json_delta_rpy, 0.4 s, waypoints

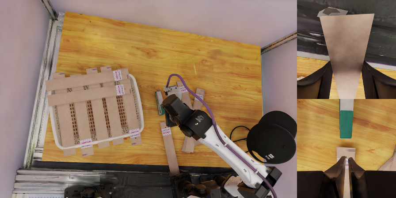R 317 -35 91, 26 6 -96, 20 -98 0, 4. L 55 -77 27, -9 1 -100, -16 99 3, 42. Camera 302 198 827, 13 -19 -97, -2 -98 19

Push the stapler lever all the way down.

{"right": {"position": {"x": 27.5, "y": 9.1, "z": -2.3}, "rotation": {"roll": -0.2, "pitch": 0.3, "yaw": 0.5}}, "left": {"position": {"x": 23.6, "y": 5.4, "z": -0.7}, "rotation": {"roll": -0.1, "pitch": -0.1, "yaw": 0.1}, "grip": 0.00}}
